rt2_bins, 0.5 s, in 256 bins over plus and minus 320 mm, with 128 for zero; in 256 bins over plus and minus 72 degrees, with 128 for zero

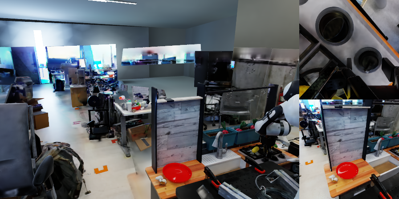R 513 -482 1, 0 -1 -100, -73 68 0, 53. Camera -240 619 691, 92 -30 -24, -31 -95 0

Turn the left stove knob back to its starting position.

0 128 128 128 128 128 128 98
